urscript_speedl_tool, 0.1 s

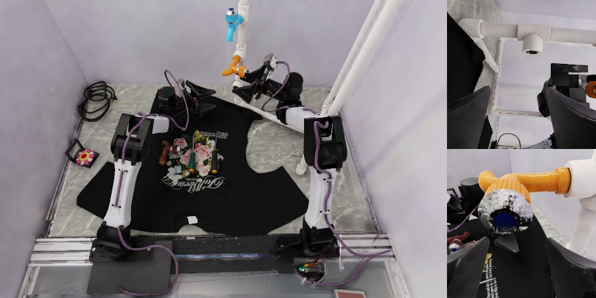R 82 711 726, -91 -12 39, 38 6 92, 73. L -23 821 750, 83 4 55, -1 -100 8, 73. Camera 945, 3 85 53, 100 -3 0

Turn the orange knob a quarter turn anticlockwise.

speedl(in_tool([0.000, 0.000, 0.000, 0.00, 0.00, 0.00]), a=5) # right
rq_move(39) # right
speedl(in_tool([-0.001, -0.003, 0.046, -0.05, -0.05, 0.00]), a=5) # left
rq_move(44) # left
